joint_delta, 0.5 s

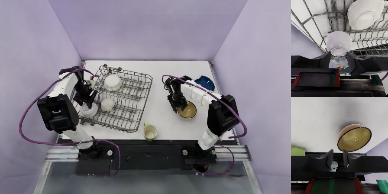R joints 26 99 73 -67 9 10, 245 -203 95, 3 -15 -99, 29 -94 16, 38. L joints 12 101 82 -74 0 31, 269 384 121, -5 -1 -100, -32 -95 3, 61. Camera -111 12 857, 51 0 -86, 0 -100 0

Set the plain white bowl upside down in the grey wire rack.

R489522421610498483501 L503500405611501503487
